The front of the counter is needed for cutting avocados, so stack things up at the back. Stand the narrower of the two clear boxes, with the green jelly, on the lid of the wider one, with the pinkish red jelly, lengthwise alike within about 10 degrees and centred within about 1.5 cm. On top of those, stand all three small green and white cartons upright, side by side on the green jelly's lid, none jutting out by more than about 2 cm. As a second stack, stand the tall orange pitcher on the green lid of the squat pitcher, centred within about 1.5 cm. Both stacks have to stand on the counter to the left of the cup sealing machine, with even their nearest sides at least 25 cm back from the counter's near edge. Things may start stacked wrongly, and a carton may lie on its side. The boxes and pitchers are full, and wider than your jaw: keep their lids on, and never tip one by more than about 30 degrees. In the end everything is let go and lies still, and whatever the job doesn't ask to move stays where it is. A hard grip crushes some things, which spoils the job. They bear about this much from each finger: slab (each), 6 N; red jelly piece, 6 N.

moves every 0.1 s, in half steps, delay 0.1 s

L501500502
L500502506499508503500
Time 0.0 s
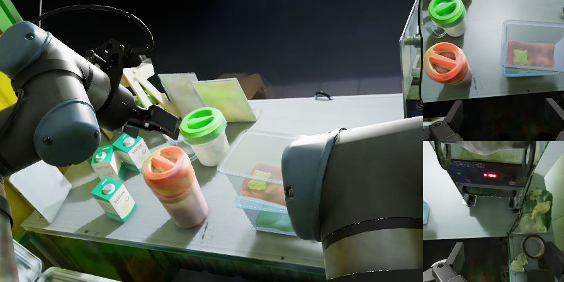C537 R559607355520587545592499461088 L439612408520589541591499459087

L502506514498516505500
L503508523496526506500
L503512529496532506500
L505516535495540509500
L508520540496546510500
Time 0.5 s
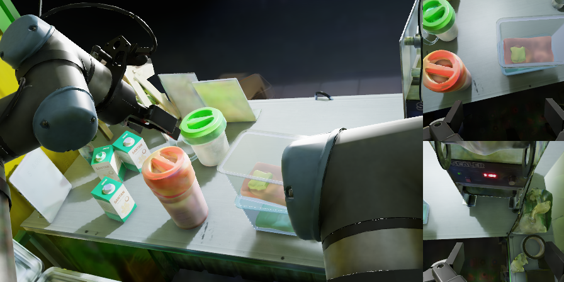C537 R559607355520587545592499461088 L440615414524591533579502438087

L510526546494552511500
L510530552495556509500
L514536555495560509500
L516540556494562507500
L521546556494564507500
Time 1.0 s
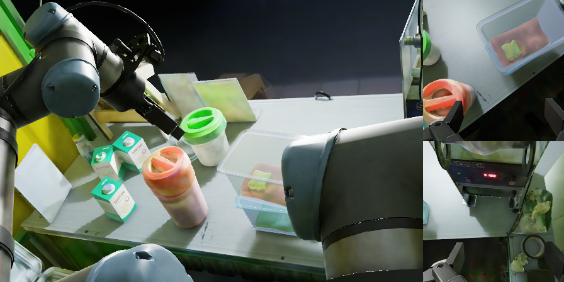C537 R559607355520587545592499461088 L442622425528594519547503412087

L521552556495566504500
L525556555496566502500
L526560554497566499500
L529560551497562497500
L528562547497560497500
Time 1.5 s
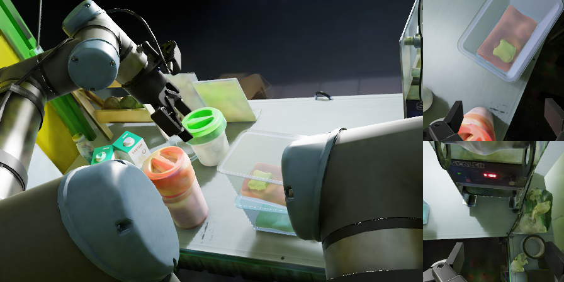C537 R559607355520587545592499461088 L449636438532595498493500400087

L528560543498556494500
L526560537498552494500
L525554531498546494500
L524548527498540494500
L519540520500532494500
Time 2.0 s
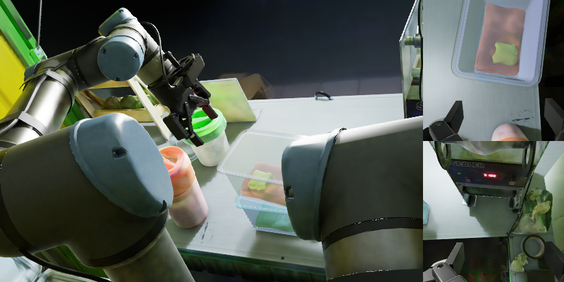C537 R559607355520587545592499461088 L454648445533593484459499409087

L515530515500522496500
L510518509499514498500
L505506507500506500500
hold
hold
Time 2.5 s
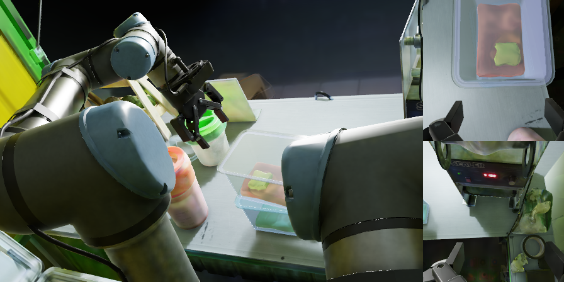C537 R559607355520587545592499461088 L456652447533592480449500414087

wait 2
R492502507497494499500
R469508530493478499500
R437514558488454496500
R406522582483434496500
R383526593481420497500
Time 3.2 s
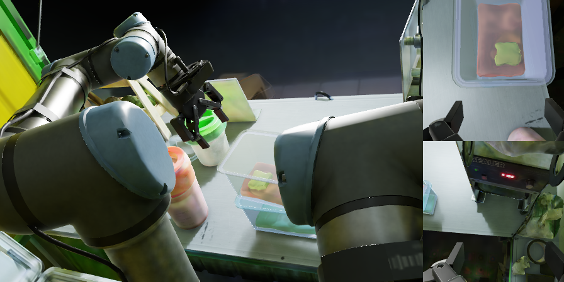C537 R547610365508590543599495491088 L456652447533593481449500414087

R367530593481414497500
R364532584484414498500
R371530570486420497500
R394524552491436499500
R431516532494458500500
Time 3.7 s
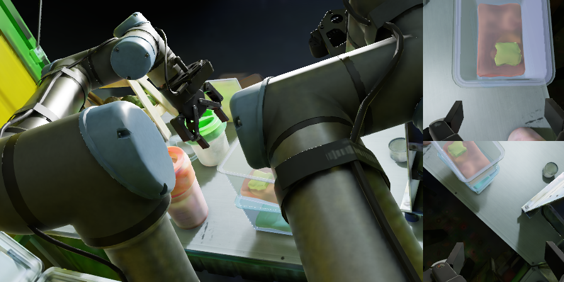C537 R521616381488594531588496547088 L456652447533593481449500414087

R469506513498482501500
R491500506
hold
hold
hold
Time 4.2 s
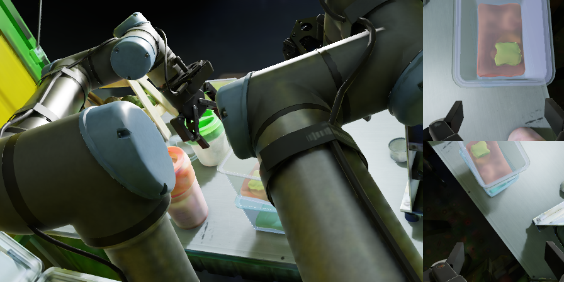C537 R517617383485594530584496554088 L456652447533593481449500414087

R497508510500498500500
R488530533498486501500
R478564563496472502500
R468596586496460502500
R466616596496454502500
R467626593497452503500
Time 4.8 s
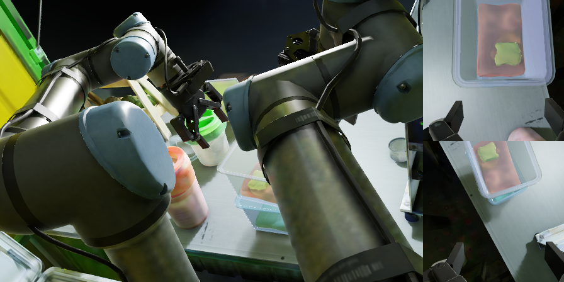C537 R512631397479595524571498571088 L456652447533593481449500414087

R472622580498456505500
R480604562500464506500
R487570538502476504500
R496534517501488502500
R499510503
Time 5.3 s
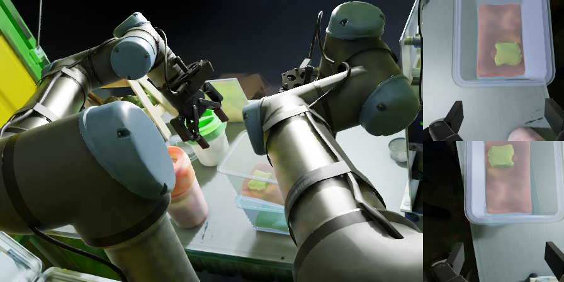C537 R507652410470594517551500586088 L456652447533593481449500414087

hold
hold
hold
R499512503500502500473 L497512499500500500473
R500524506500502500473 L497524497500500500473
R499532509500502500474 L497532497500502500473
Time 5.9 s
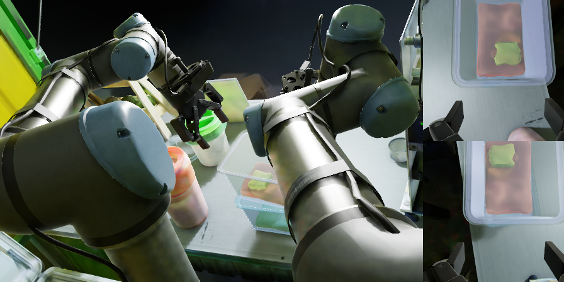C537 R507654410470594518551500586065 L455654447533593481449500414066

R499530507500500500491 L497528499500502500488
R501530508 L497530499
R505530511 L499532498
R504520509 L500522500
R503518507 L500520500
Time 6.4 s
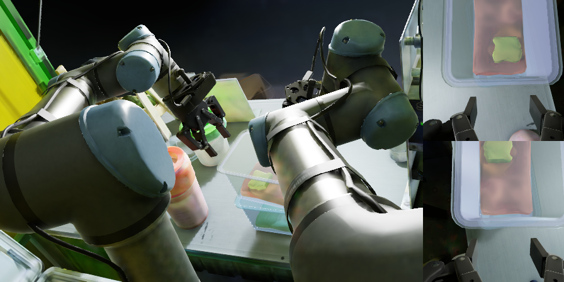C537 R508660412470594518551500586061 L455660446533593481449500414060

R503520507 L500522500
R503522507 L502522499
R503518507 L502520499
R503518507 L504520498
R503520507 L504522498497500499500
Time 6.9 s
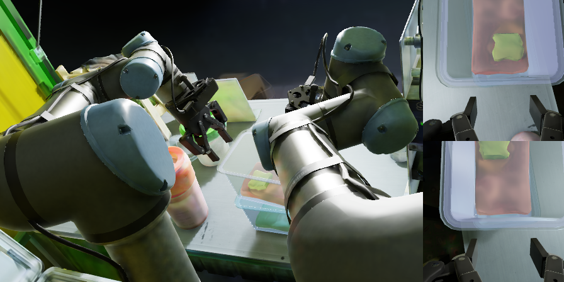C537 R508664414470594518551500586061 L455664446533593481449500414060

R502514506 L502516499
R498510505501500502500 L504512498498500496500
R496510506502500504500 L505512496498500496500
R494512507502500506500 L509514494498500494500
R493512505 L507512497
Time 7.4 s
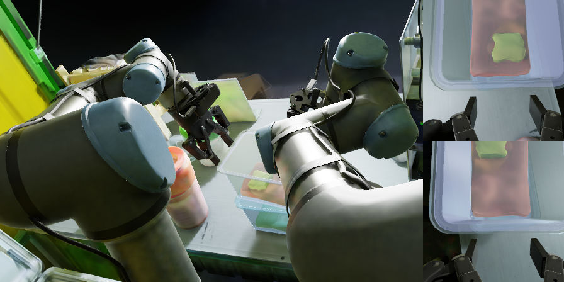C537 R508667415468593518551500586061 L457667446535591480449500414060

R495508504 L506510498
R494506502503500501500 L504508498497500499500
R494506502503500503500 L507508495497500497500
R493506503 L507508495
R493504505502500504500 L507506497498500496500
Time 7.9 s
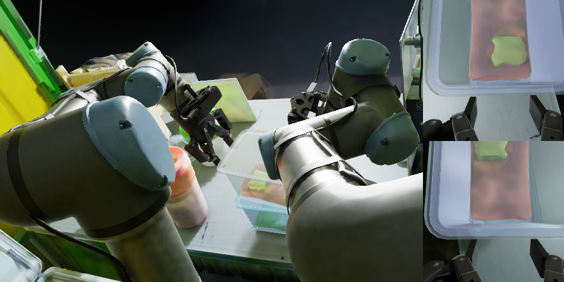C537 R506668416467592520551500586061 L458668445537590478449500414060

R495506504 L506506498
R494504502 L506506498
R496504502501500502500 L504506498497502499500
R496504502 L504506498
R496502502 L504502498
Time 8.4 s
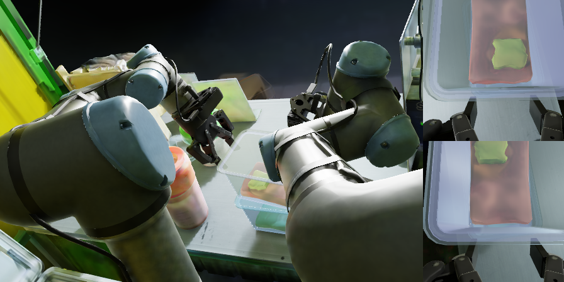C537 R505669416465591521551500586061 L458669444538590477449500414060

R497502503 L506500498
R497500503 L506500498
R495500504 L507502497
R495498504 L506500498
R493500503 L507500495
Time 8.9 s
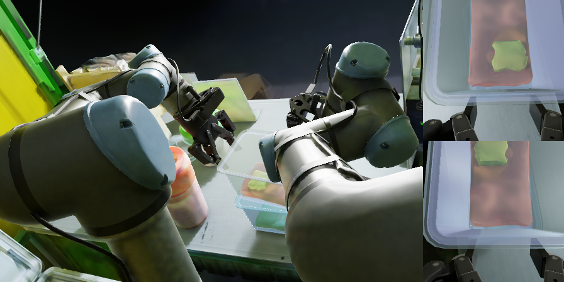C537 R505669417465592520551500586061 L459669444538590477449500414060

R493500505 L505500496
R493500505 L507500495
R495500504 L506500498
R497500503 L504500498
R497500503 L504500498
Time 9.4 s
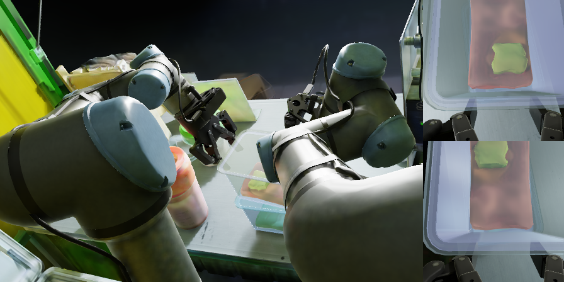C537 R504669417465592520551500586061 L460669444538590477449500414060

R497498503 L504500498
R496498502 L504500498
R496498502 L504500498
R496498502 L504500498
R496498502 L504500498
R496498502 L504500498
R496494502 L504496498
R496490502 L504492498
R496470506 L503474501
R495452509 L500456506
R491456521 L498460516
R487474527 L495476524
R486486534 L493490531
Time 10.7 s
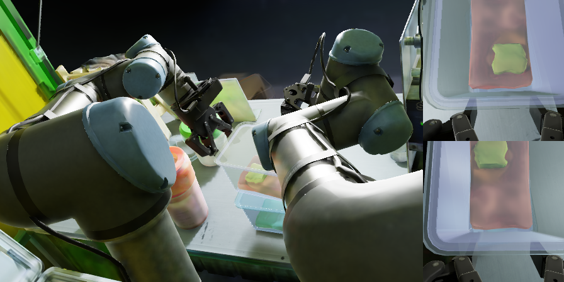C537 R503663420466592520551500586061 L459663447538590477449500414060

R487488527 L496494523
R487492527 L496496523
R486496529 L495500524
R484496535 L493500531
R486496529 L495500526
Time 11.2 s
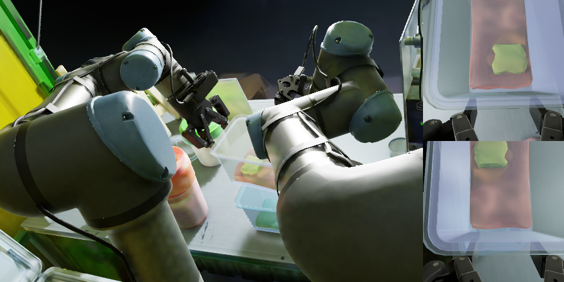C537 R501662427466592520551500586061 L457662453538590477449500414060

R488496529 L495500526
R487496531 L495500526
R487496536 L495500530
R488496529 L497500525
R491496530 L500502526
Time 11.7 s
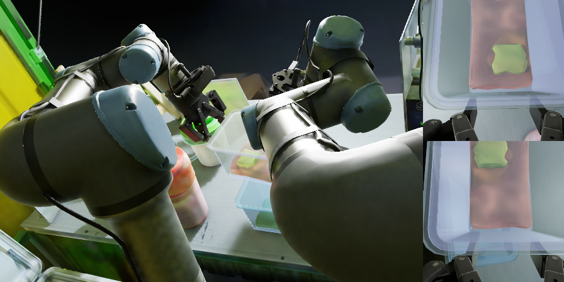C537 R500662432466592520551500586061 L455662459538590477449500414060

R493496531 L501502528
R493496535 L502500532
R494496528 L504500524
R497496529 L505500524
R499496530 L507500527
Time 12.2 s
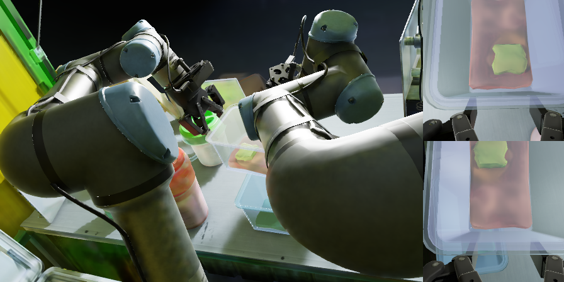C537 R499662439466592520551500586061 L455662465538590477449500414060

R499496535 L508500531
R499496529 L508500525
R501496528 L510500524
R503496529 L512500525
R505496535 L515502531
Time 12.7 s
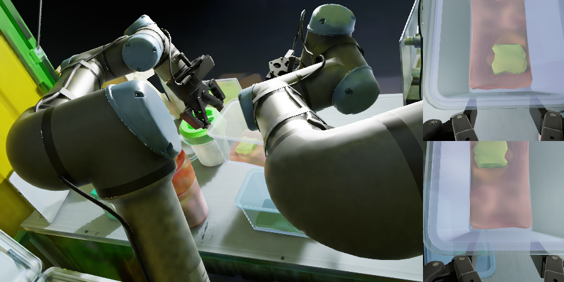C537 R500662446466592520551500586061 L456662472537590477449500414060

R505496528 L514502524
R505496528 L514500524
R506496530 L515500526
R505496535 L515500531
R507498534 L517502530
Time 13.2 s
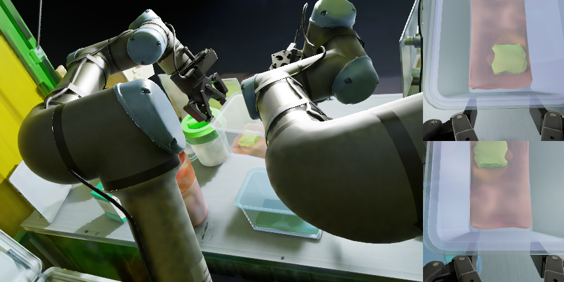C537 R502662452466592520551500586061 L458662478538590477449500414060

R507498534 L517500530
R507496534 L517500530
R505496535 L517500530
R504496524 L513500521
R505498524 L515500520
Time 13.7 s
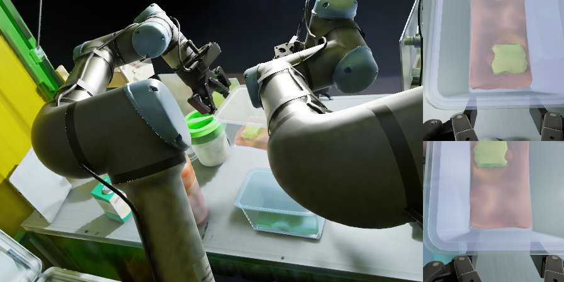C537 R504662459466592520551500586061 L460662485537590477449500414060

R508496525 L517500521
R511496532 L520502528
R509496527 L518502523
R510498524 L520502522
R512496525 L522500521
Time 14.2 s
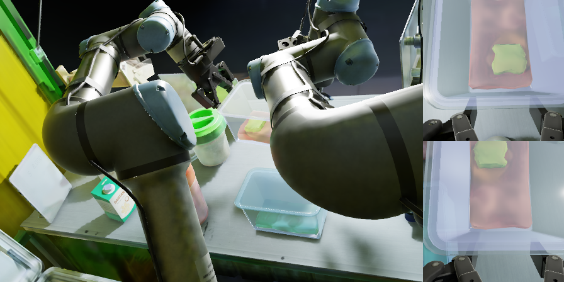C537 R507662464466592520551500586061 L463662490538590477449500414060

R516496528 L526500526
R512496523 L522500521
R514498523 L525502520
R514498524 L525502520
R520498527 L529500523
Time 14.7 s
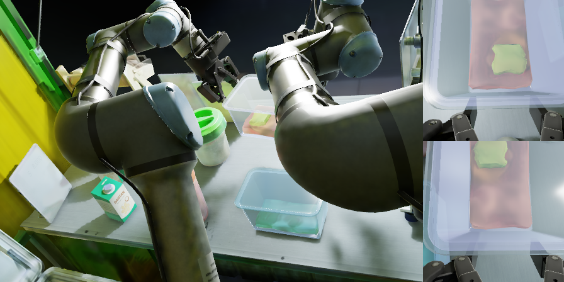C537 R511662469466592520551500586061 L467662495537590477449500414060

R515496522 L525500518
R516496519 L526500517
R517496521 L528502517
R521498524 L532500519
R515498522 L526502517
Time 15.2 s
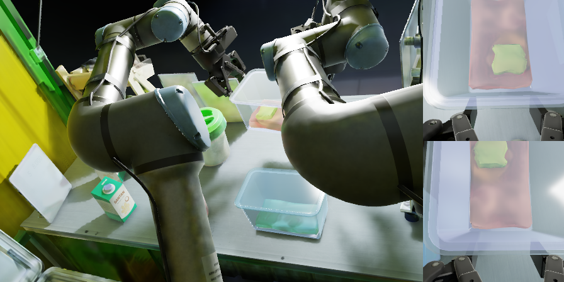C537 R516662474466592520551500586061 L472662500538590477449500414060

R515504520 L526508515
R514512518 L526516515
R511512517 L522516512
R505518511 L516522507
R498522505 L509528501
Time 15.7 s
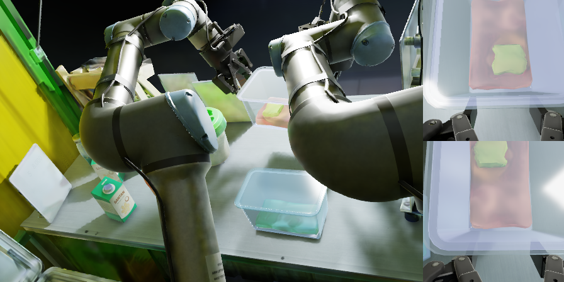C537 R519665477466592520551500586061 L475664503538590477449500414060

R496530502 L507536497
R496530502 L507534497
R494532502 L507532497
R494532502 L508530499
R494526502 L507526497
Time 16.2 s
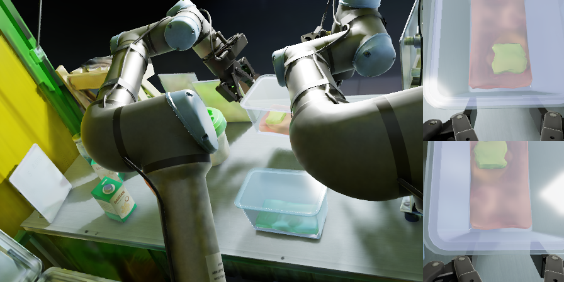C537 R520672477466592520551500586061 L475672503538590477449499414060

R496524502 L507526497
R494526502 L507530497
R494532502 L506532498
R494532502 L506536498
R494530502 L507536497
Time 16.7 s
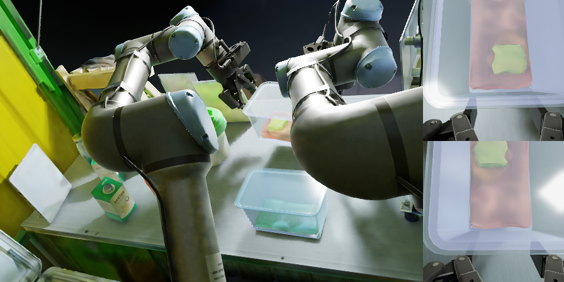C537 R519680477466592520551500586061 L475679503538590477449500414060

R494528502 L506532500
R494526502 L506530500
R496516502 L507520497
R496514502 L507518497
R494514502 L507518497
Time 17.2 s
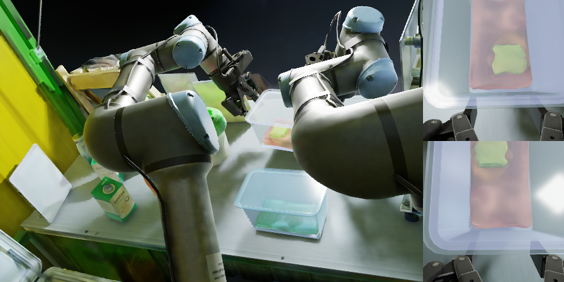C537 R520685477466592520551500586061 L475684503538590477449500414060

R494518502 L506520498
R494516502 L507522497
R494514502 L507520497
R494512502 L506518498
R494510502 L507516497
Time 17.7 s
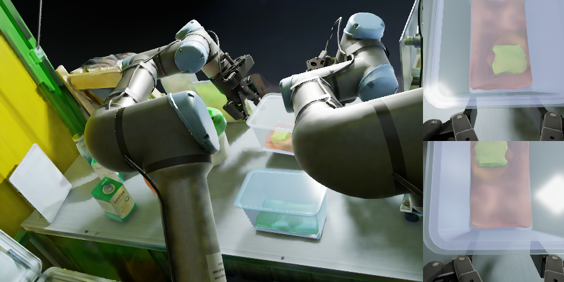C537 R520688477466592520551500586061 L475688503538590477449500414060

R494508502 L506514498
R494508502 L506514498
R494508502 L507512497
R494508502 L507512497
R494506502 L506512498
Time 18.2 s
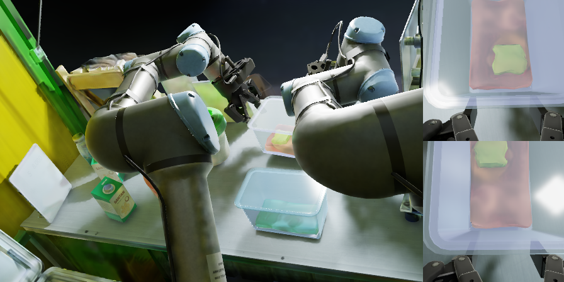C537 R520691477466592520551500586061 L475690503538590477449500414060

R494506502 L506510498
R494504502 L506510498
R494504502 L507508497
R494504502 L507510497
R494504502 L506510498
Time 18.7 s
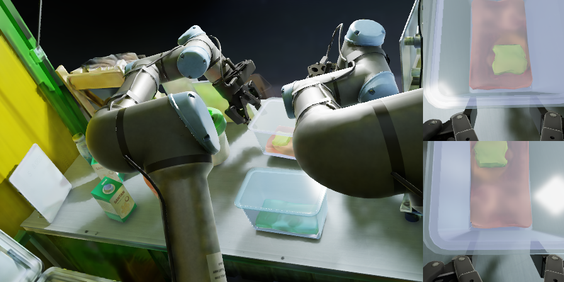C537 R520692477466592520551500586061 L475691503538590477449500414060

R494504502 L507510497
R494504502 L507508497
R494504502 L506508498
R494504502 L506510498
R494504502 L507510497
